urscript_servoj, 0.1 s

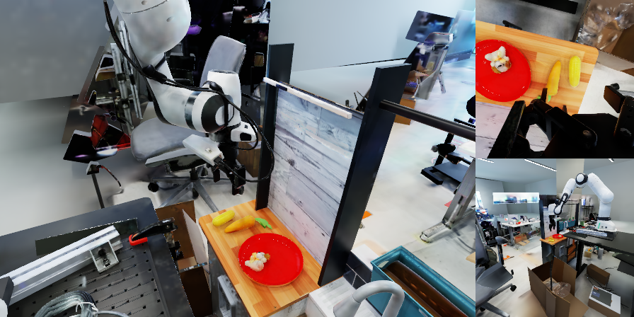R joints 20 43 6 -110 -11 152 18, 538 273 158, 0 -1 -100, -29 96 0, 87. Camera 288 -369 654, 36 79 -50, 91 -41 0
servoj([0.3567, 0.7548, 0.1011, -1.9225, -0.1947, 2.6612, 0.3117])
rq_move(0)

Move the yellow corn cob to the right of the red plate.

servoj([0.4154, 0.9114, 0.0724, -1.8575, -0.2050, 2.7637, 0.3478])
